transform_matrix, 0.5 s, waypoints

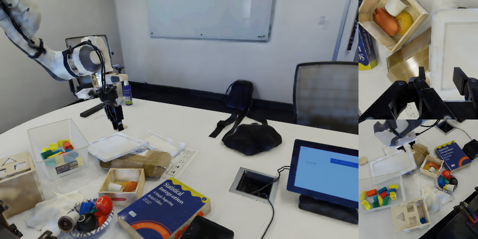R 662 78 192, -10 -27 -96, 42 86 -28, 44. Camera 38 -536 631, 79 43 -44, 46 -89 -3
matrix: -0.904 0.415 -0.101 0.662 0.427 0.865 -0.265 0.078 -0.023 -0.283 -0.959 0.192; gripper: 0.044

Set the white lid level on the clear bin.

matrix: -0.912 0.400 -0.096 0.668 0.411 0.874 -0.258 0.082 -0.020 -0.275 -0.961 0.185
